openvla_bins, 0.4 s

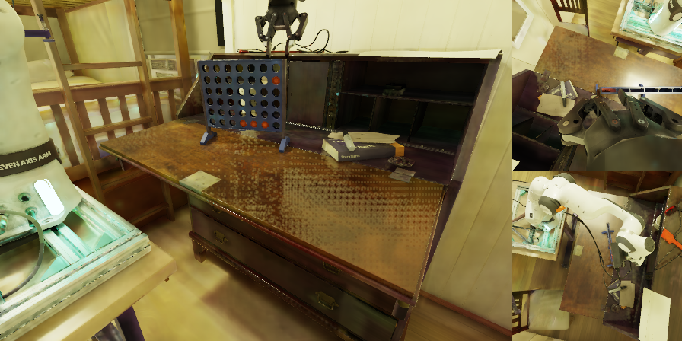R 58 -310 661, -10 99 6, -95 -11 29, 46. Camera 269, -1 -90 -43

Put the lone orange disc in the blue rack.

128 84 112 128 128 128 142
